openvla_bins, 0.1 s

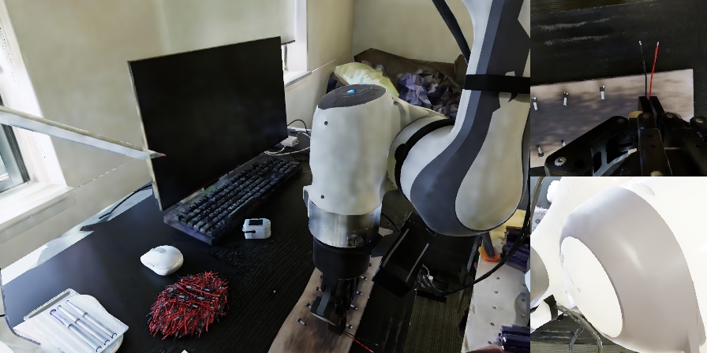R 108 219 548, 4 90 44, -56 38 -73, 4. Camera 497, -5 -90 -44

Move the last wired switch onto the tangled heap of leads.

119 126 130 128 127 128 0
